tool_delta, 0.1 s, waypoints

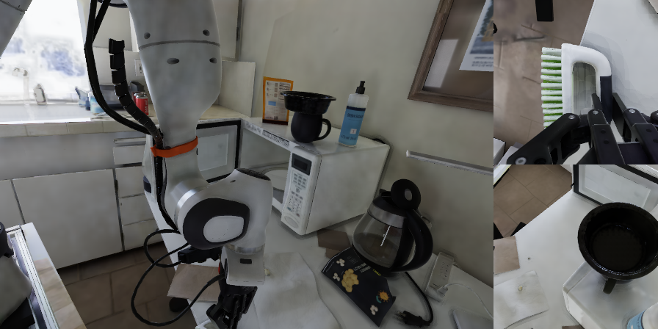R 7 519 338, -6 98 -21, 63 20 75, 15. Camera 540, 3 38 93, 100 -9 0

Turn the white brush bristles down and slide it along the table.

R500497490500500500485
